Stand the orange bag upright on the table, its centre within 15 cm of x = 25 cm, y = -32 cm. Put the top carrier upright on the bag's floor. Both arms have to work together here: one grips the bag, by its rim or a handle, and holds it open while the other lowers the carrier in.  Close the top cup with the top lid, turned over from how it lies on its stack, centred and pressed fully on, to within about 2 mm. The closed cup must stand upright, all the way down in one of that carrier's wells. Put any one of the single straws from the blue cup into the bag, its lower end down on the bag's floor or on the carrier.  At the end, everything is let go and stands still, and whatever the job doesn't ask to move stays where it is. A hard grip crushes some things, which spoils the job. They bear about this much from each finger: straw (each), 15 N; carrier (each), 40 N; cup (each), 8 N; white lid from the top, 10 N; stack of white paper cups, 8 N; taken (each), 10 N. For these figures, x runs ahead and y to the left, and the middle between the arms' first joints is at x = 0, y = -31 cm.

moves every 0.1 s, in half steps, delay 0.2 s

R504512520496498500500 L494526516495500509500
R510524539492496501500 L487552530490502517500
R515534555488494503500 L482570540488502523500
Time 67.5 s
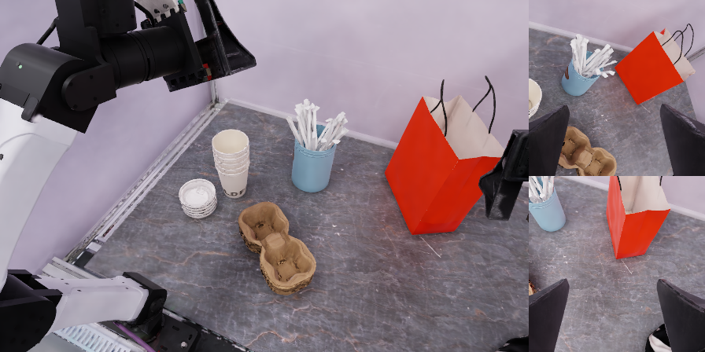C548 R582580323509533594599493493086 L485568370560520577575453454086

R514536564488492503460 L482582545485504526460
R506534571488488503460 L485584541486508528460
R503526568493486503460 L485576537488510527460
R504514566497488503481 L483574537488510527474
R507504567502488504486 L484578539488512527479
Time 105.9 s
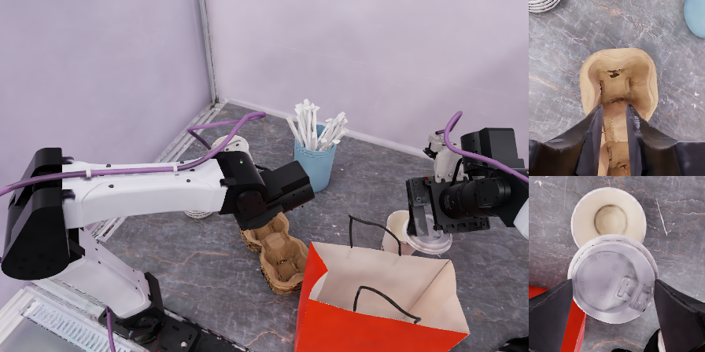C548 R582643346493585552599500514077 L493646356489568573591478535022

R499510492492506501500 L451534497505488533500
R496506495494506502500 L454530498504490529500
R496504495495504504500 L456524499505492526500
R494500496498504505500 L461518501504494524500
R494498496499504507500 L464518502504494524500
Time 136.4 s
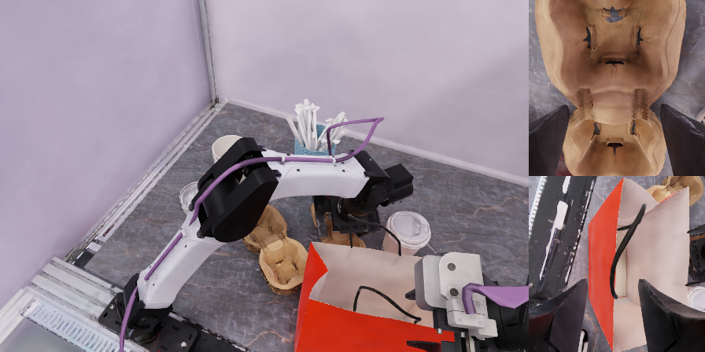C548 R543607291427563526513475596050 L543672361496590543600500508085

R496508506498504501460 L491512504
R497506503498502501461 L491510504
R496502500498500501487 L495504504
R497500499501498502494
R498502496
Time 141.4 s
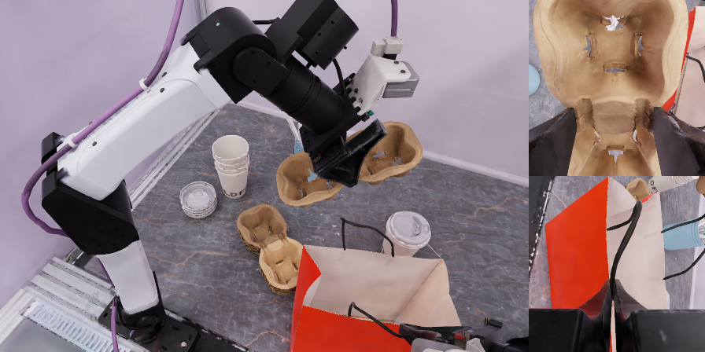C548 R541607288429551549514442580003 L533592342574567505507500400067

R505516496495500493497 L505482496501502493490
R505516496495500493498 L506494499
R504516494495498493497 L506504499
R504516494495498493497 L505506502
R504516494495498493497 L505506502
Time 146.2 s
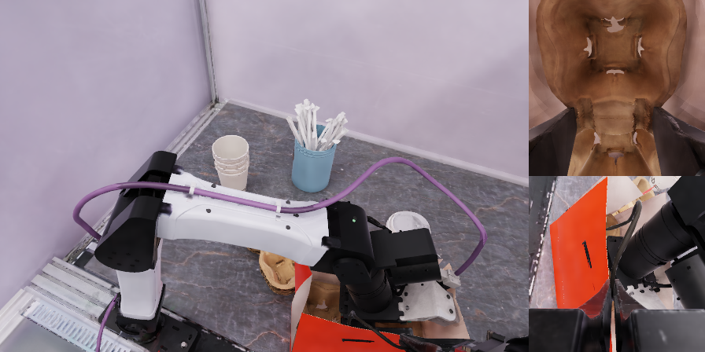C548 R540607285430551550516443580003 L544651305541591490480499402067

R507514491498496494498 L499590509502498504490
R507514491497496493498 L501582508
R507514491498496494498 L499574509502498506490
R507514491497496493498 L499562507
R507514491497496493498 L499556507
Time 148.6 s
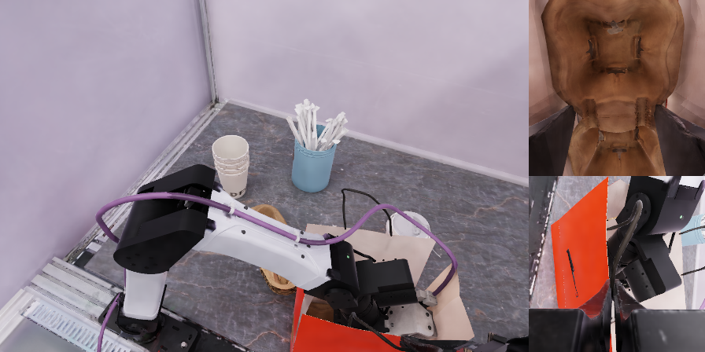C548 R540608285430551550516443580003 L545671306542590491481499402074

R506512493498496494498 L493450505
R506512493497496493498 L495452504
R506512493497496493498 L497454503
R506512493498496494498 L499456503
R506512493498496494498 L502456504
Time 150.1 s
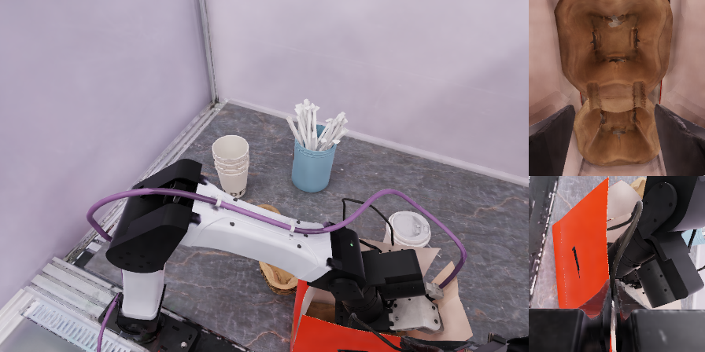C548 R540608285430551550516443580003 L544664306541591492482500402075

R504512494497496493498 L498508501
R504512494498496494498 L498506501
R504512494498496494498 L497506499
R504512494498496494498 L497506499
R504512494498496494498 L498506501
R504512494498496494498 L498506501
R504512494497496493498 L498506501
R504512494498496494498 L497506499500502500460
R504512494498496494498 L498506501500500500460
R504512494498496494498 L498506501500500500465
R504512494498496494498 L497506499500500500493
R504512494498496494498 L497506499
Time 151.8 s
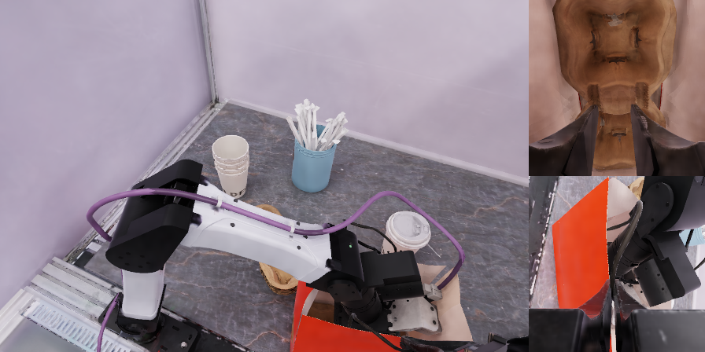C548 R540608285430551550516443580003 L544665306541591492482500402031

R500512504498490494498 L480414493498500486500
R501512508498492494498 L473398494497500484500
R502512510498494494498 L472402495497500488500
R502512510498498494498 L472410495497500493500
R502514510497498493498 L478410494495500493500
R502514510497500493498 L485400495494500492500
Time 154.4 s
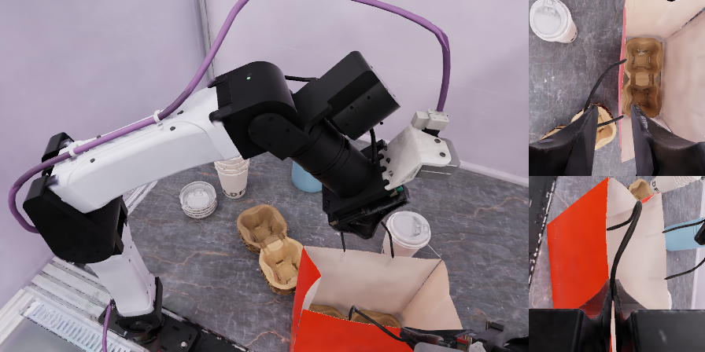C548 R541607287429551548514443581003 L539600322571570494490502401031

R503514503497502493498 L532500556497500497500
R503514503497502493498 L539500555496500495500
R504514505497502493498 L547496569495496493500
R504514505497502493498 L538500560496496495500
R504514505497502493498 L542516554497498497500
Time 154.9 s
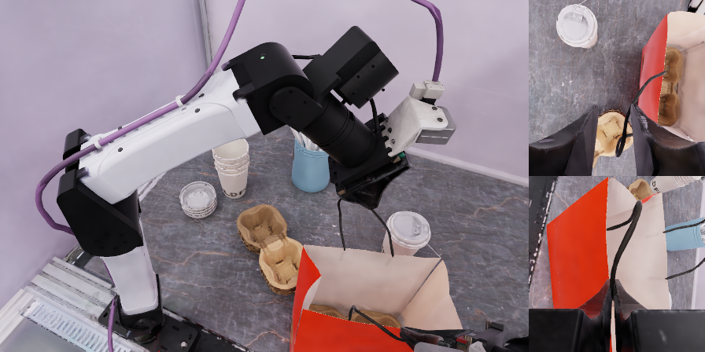C548 R541607287429551548514443581003 L543600335573568498495503400031

R503514503497502493498 L546530546497500497500
R503514503497500493498 L556538555496498495500
R503514503497502493498 L559556553496498495540
R504514505497502493498 L560572540497498497540
R503514503497502493498 L557584528496500500540
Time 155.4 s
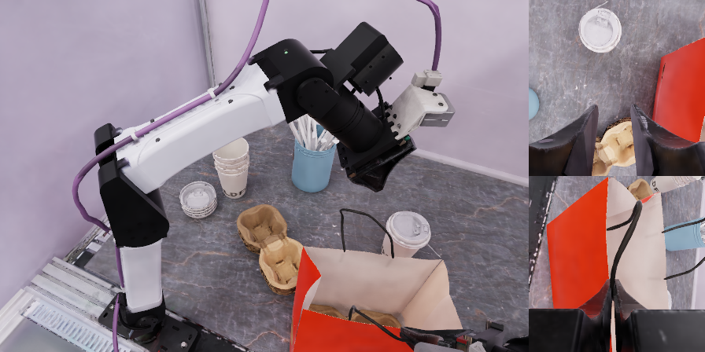C548 R541607287429551548514443581003 L548605347572569502501502400036

R504514505497502493498 L549566518497502499517
R503514503497502493498 L551568522497500499513
R503514503497502493498 L551574522497498499505
R503514503497502493498 L552586526
R504514505497502493498 L544576522
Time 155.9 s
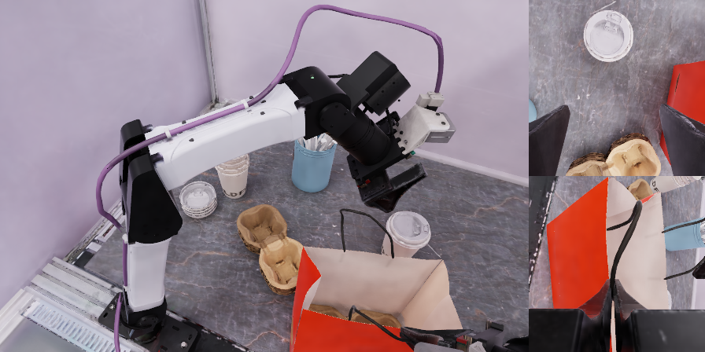C548 R541607287429551548514443581003 L555617351571570502502501400085

R504514505497502493498 L549578523498498501500
R504514505497502493498 L551572522498496501500
R503514503497502493498 L553574523
R503514503497500493498 L545572518
R503514503497500493498 L541566511
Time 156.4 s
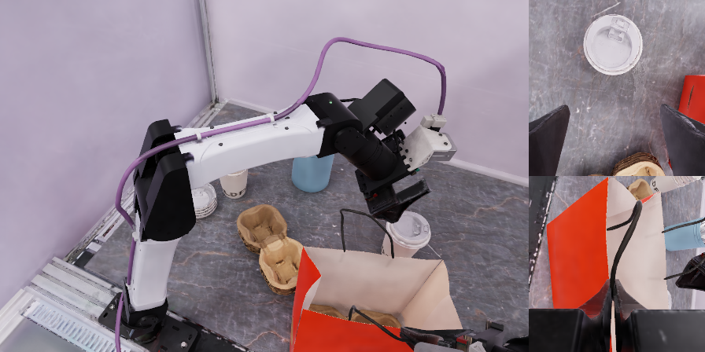C548 R541607287429551548514443581003 L560628353571571502502501400085

R504514505497502493498 L540550507
R503514503497502493498 L541540504
R503514503497502493498 L537538500
R504514505497502493498 L536534498
R504514505497502493498 L533528497498498501500
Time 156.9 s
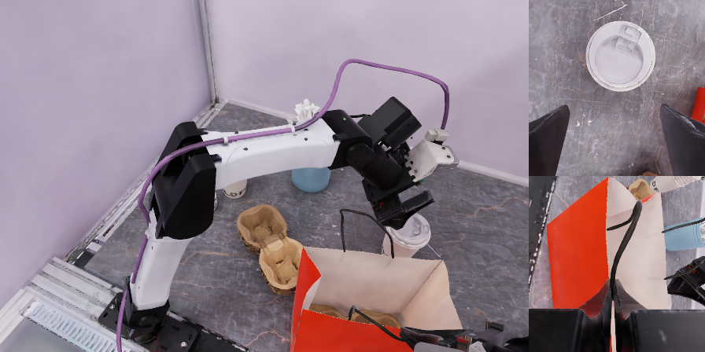C548 R541607287429551548514443581003 L566638356570571503504501400085

R504514505497502493498 L532524499
R503514503497500493498 L530522500
R503514503497500493498 L533516501
R503514503497500493498 L529508503
R503514503497502493498 L527502502498496494500
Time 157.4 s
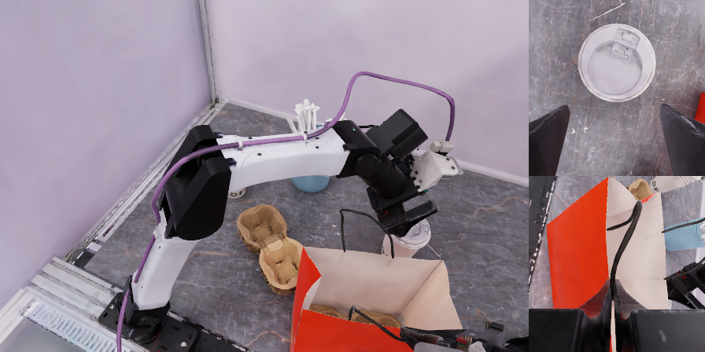C548 R541607287429551548514443581003 L569643355568573503503501400085

R503514503497502493498 L525500502498498494500
R503514503497502493498 L522500501
R506514504497502493498 L520500502
R504514505497502493498 L520502500
R504514505497502493498 L517502499
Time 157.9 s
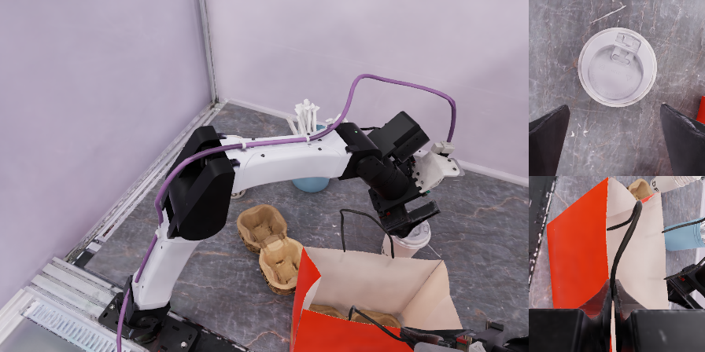C548 R541607287429551548514443581003 L570644356569573504504501400085

R503514503497500493498 L512502497
R503514503497500493498 L506498498
R503514503497500493498 L504496498
R503512503497502493498 L502496499
R503514503497502493498
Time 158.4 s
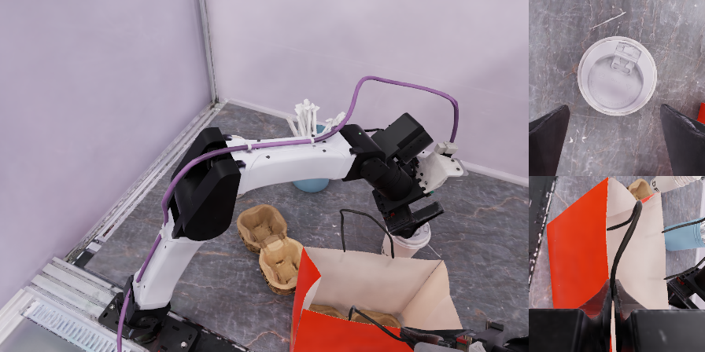C548 R541607287429551548514443581003 L572645356569572504505500400085

R503514503497502493498
R506514504497502493498
R504514505497502493498 L507518497
R504514505497502493498 L516530496
R503514503497500493498 L518534497
R503514503497500493498 L522536495
R503514503497500493498 L521526498
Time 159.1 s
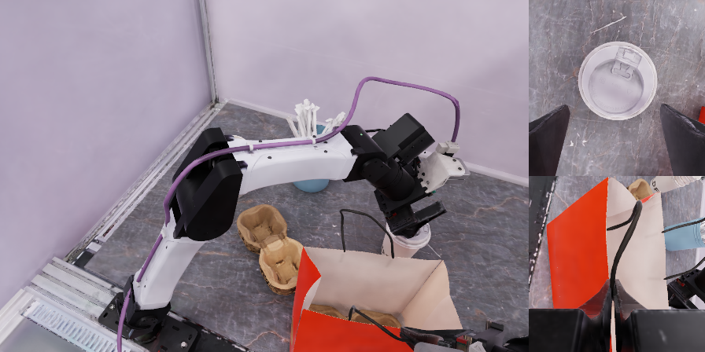C548 R541607287429551548514443581003 L574645356570571504505501400085

R503514503497502493498 L520514500
R503514503497502493498 L520504502
R503514503497502493498 L519500503
R506514504497502493498 L519502503
R504514505497502493498 L514506503
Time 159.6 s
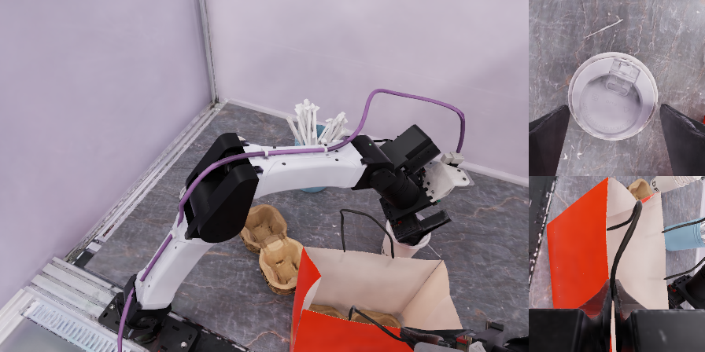C548 R541607287429551548514443581003 L577650355570572503504500400085

R504514505497502493498 L508512503
R503514503497500493498 L503514503
R503514503497500493498 L501510502
R503514503497500493498 L499506503
R503514503497502493498 L499504503
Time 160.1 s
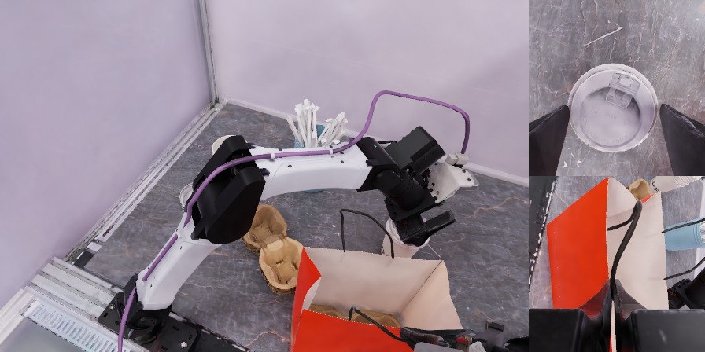C548 R541607287429551548514443581003 L580651355570571502504500400085

R503512503497502493498 L499506503
R503514503497502493498 L498506501
R506514504497502493498 L498506501
R504514505497502493498 L496506502
R504514505497502493498 L496506502
R503514503497500493498 L496506502
R503514503497500493498 L496506502
R503514503497500493498 L496506502
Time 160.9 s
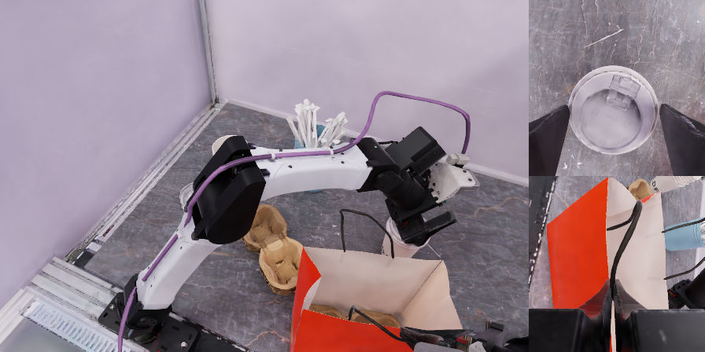C548 R541607287429551548514443581003 L580651355570571503504500400085

R503514503497502493498 L496506500
R503512503497502493498 L497506499
R503514503497502493498 L497506499501500502489
R506514504497502493498 L497504499501500502489
R504514505497502493498 L497504499501500502491
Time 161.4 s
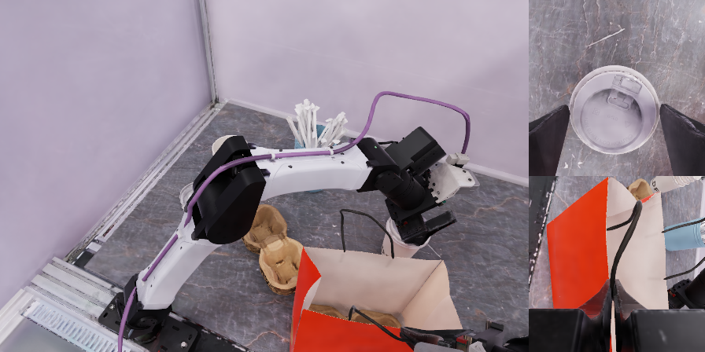C548 R541607287429551548514443581003 L580651356570571504505500400084

R504514505497502493498 L497504499
R503514503497500493498
R503514503497500493498 L497504499
R503514503497500493498 L497490499
R503514503497502493498 L497476499
R503514503497502493498 L496462500
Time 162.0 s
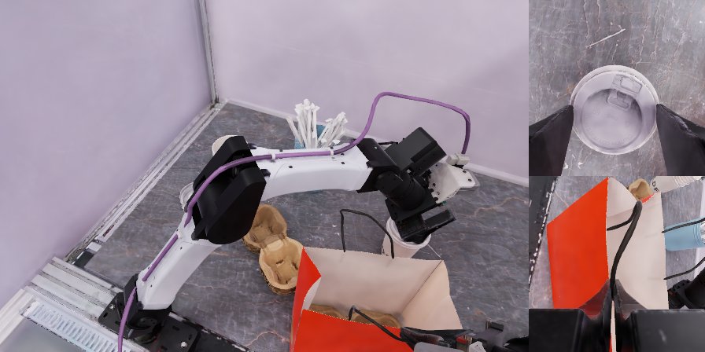C548 R541607287429551548514443581003 L580651356570571504505501400077

R503514503497502493498 L497448499
R506514504497502493498 L500450500
R504514505497502493498 L502462499
R504514505497502493498 L499478498
R503514503497500493498 L497484499
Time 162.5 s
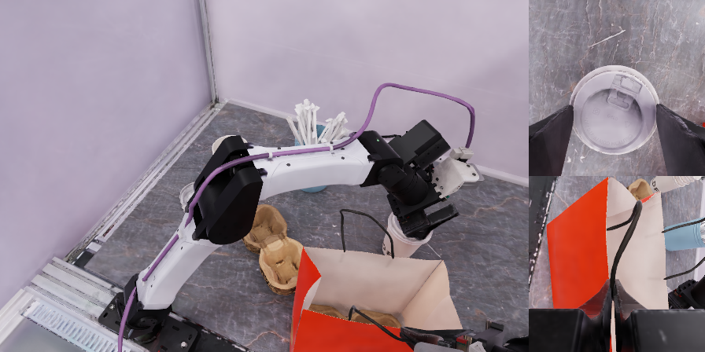C548 R541607287429551548514443581003 L580647356570571504505501400076

R503514503497500493498 L502480499
R503514503497500493498 L502480499
R503514503497502493498 L504480500
R503514503497502493498 L503486501
R503514503497502493498 L502490499
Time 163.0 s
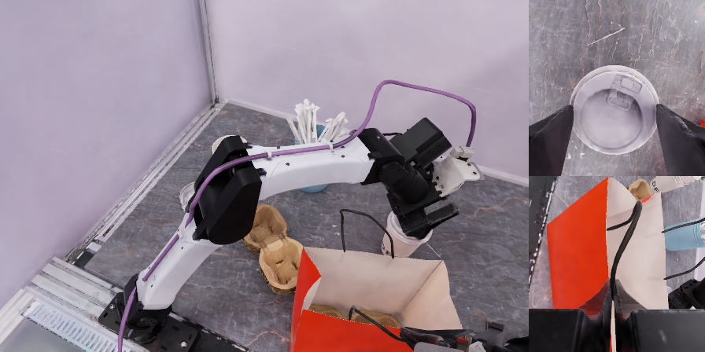C548 R541607287429551548514443581003 L580646356569572504505501400076

R506514504497502493498
R504514505497502493498
R504514505497502493498
R503514503497500493498
R503514503497500493498
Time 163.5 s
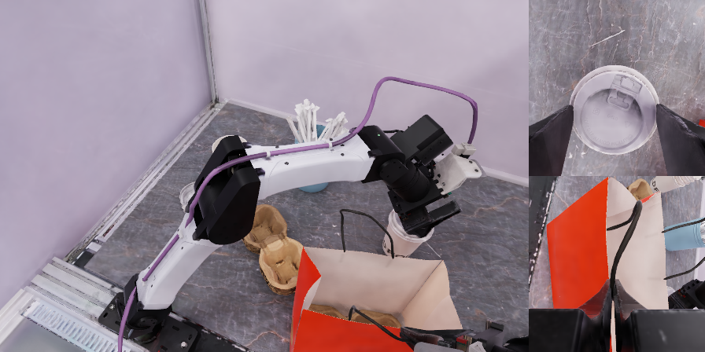C548 R541607287429551548514443581003 L580645356569572504505501400076

R503514503497500493498 L494470492499502494500
R503514503497502493498 L487442484500502489500
R503514503497502493498 L479414476500502485500
R503514503497502493498 L479412476500502485500
R506514504497502493498 L472392470501504482500
R506514504497502493498 L471388469498504481500
R503512503498502494498 L465392465497504482500
R503514503497500493498 L469414468496502486500
R503514503497502493498 L468412466496502486500
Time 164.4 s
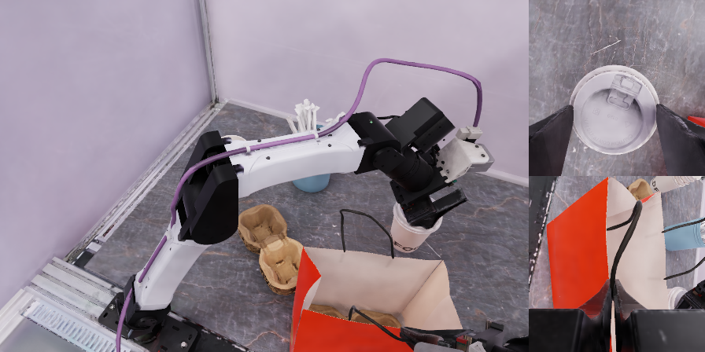C548 R541607287429551548514443581003 L578632353575566505504503400076

R506514504497502493498 L465412465496504486500
R503514503497502493498 L463404464496504484500
R506514504497502493498 L467414468496502484500
R503514503497500493498 L466400467497502482500
R506514504497502493498 L465394465497504482500
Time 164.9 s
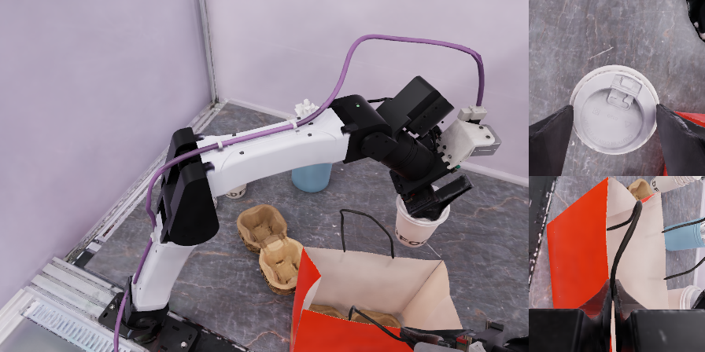C548 R541607287429551548514443581003 L574619349579561504503503400076

R503514503497502493498 L462388462498504479500
R503514503497502493498 L466400467498504481500
R503514503497502493498 L463394464498504479500
R506514504497502493498 L462390462498504479500
R504512505498502494498 L460384458498504479500
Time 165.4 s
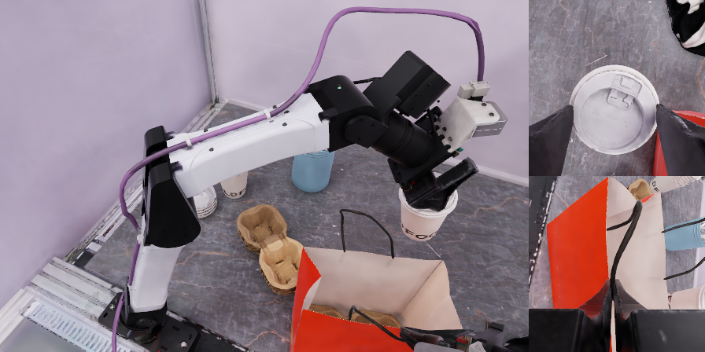C548 R541607287429551548514443581003 L571606344583555503502503400076

R504514505497502493498 L463402464498502481500
R503514503497500493498 L459402459498504481500
R503514503497502493498 L455404456497504482500
R503514503497502493498 L454398452497504482500
R503512503497502493498 L460410458497502484500
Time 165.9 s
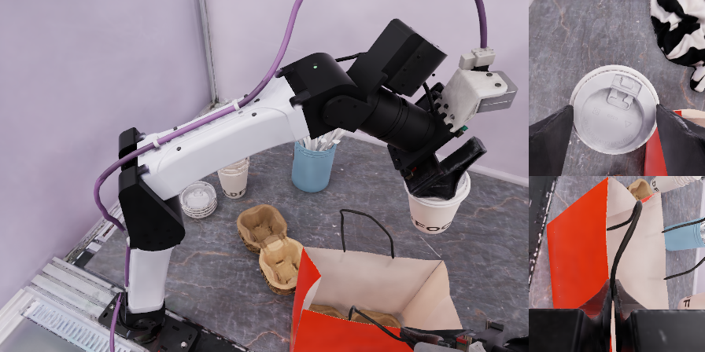C548 R541607287429551548514443581003 L567592339588548502500503400076

R506514504497502493498 L459422444498504486500
R504514505498502494498 L458436431498506490500
R504514505497502493498 L457444425499508492500
R503514503497500493498 L457452418499508494500
R503514503497502493498 L453460420498508496500
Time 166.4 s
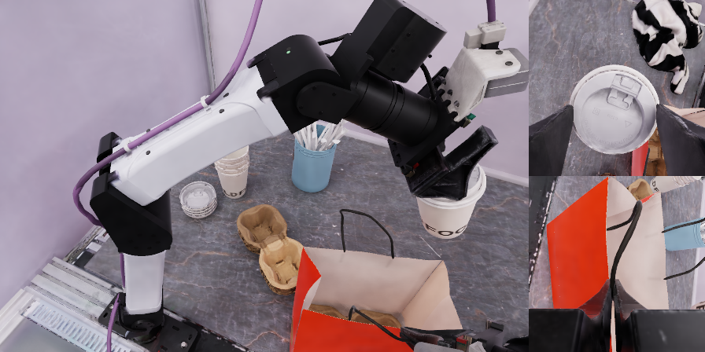C548 R541607287429551548514443581003 L563581328590543496495502400076

R503514503497502493498 L453466426499506498500
R503514503497502493498 L450476428498508501500
R506514504497502493498 L444484430500508504500
R506514504497502493498 L449486446500506504500
R504514505497502493498 L458516463502502510500
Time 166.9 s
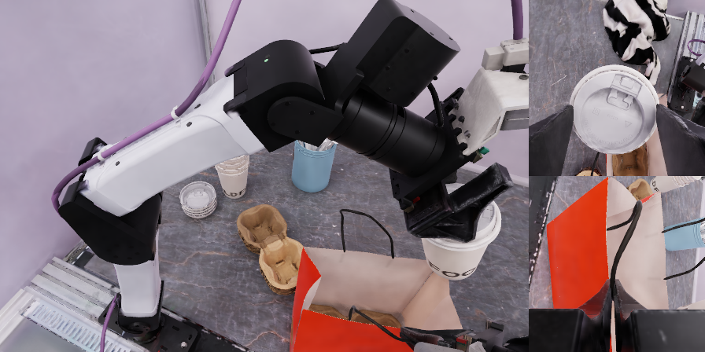C548 R541607287429551548514443581003 L558578311589544487485502401076

R503512503497500493498 L470546480503498516500
R503514503497500493498 L480552493503496516500
R503514503497502493498 L491570499502496521500
R503512503497502493498 L499576503502496521500
R503514503497502493498 L502570506503496518500
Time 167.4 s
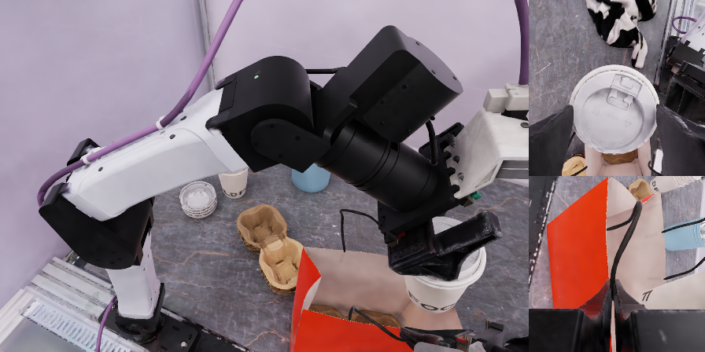C548 R541607287429551548514443581003 L553582303585550484480502402076

R506514504497502493498 L508578503503496518500
R504512505498502494498 L514580503503496518500
R504512505498502494498 L519576503503496518500
R507514506497504493498 L525582502504496516500
R509514507497506493498 L532590504504496514500
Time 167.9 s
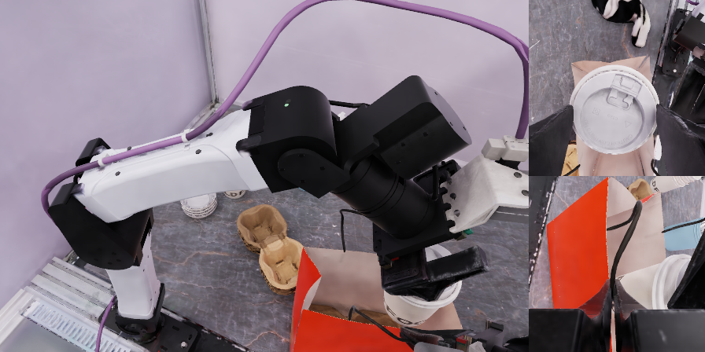C548 R541607287429551548514443581003 L553596302577562485480501402076

R509514507497506493498 L523574503504496509500
R512516503497510493498 L524568505
R513516501497512493498 L524564505
R511516491497512493498 L521572504501498497500
R509514481497508493498 L517570504
